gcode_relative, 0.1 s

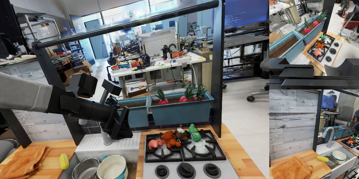R 554 -194 276, 50 -59 -63, -77 -64 -2, 74. Camera 203 -352 573, 90 23 -38, 16 -97 -20

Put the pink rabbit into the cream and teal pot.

G91 G1 X6.0 Y-4.6 Z-5.7 A0.1 B-0.2 C-1.2 S74.0
